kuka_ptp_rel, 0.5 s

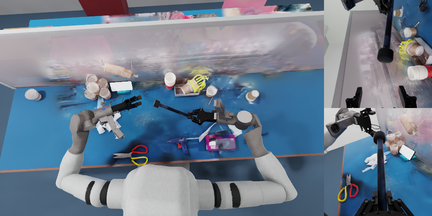R joints -3 72 -4 -113 65 19 57, 344 -144 271, 14 95 -27, 94 -21 -26, 17. L joints -5 52 -2 -118 15 -40 -36, 401 116 345, 41 -90 -15, -5 14 -99, 70. Camera 137 -17 1119, 28 2 -96, 1 -100 -2

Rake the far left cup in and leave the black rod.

R: GRIP(0.0)
L: PTP_REL {A1 -6.20, A2 2.20, A3 7.04, A4 1.18, A5 3.88, A6 -6.59, A7 2.03}
